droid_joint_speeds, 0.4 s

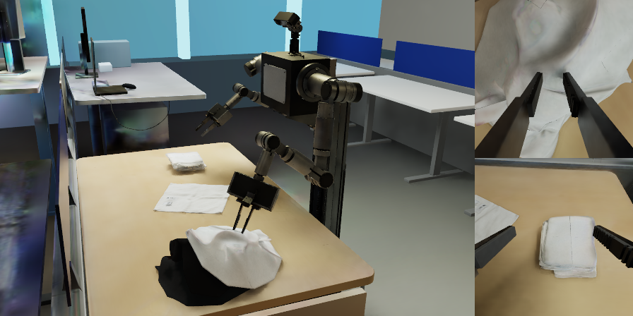R joints 63 -69 -69 -139 27 64 2, 393 -400 205, 79 -1 -62, 1 -100 3, 92. L joints -98 -82 93 -120 1 102 -54, 537 500 134, 44 13 -89, 71 -65 26, 25. Torso joints 648. Base. Head 0 50. Camera 1027 1717 862, -35 -87 -34, -93 37 0

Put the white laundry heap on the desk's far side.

[0.00, 0.00, 0.00, 0.00, 0.00, 0.00, 0.00, 0.00, 0.00, 0.00, -0.01, -0.02, 0.00, 0.03, -0.01, 1.00, 0.000, 0.000, 0.000, -0.006, 0.00, 0.00]
